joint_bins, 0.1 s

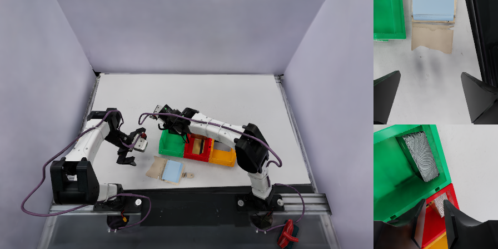R joints 55 116 97 -45 25 -14, 323 28 129, 58 10 -81, 75 -46 48, 25. L joints -1 77 57 -80 41 107, 179 217 136, -15 -65 -74, -97 23 -1, 90. Camera -169 17 957, 52 -1 -86, 0 -100 1

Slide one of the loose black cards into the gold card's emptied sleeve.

128 128 125 134 125 114 56 128 128 128 128 128 128 250
